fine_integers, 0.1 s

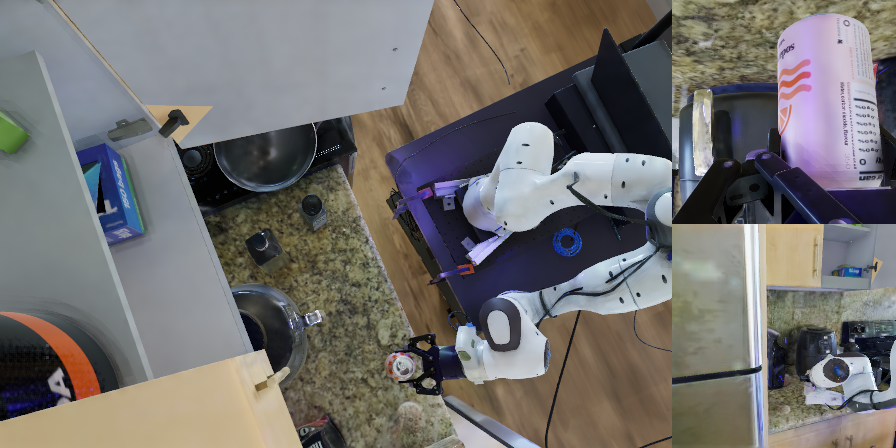R 440 266 77, 80 -28 -52, 35 94 3, 65. Camera 540 116 1469, -8 -17 -98, -90 44 0
44031,26628,7731,3902,20917,-1811,6524

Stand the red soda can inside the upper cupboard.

43828,26612,8684,3581,21111,-1990,6484
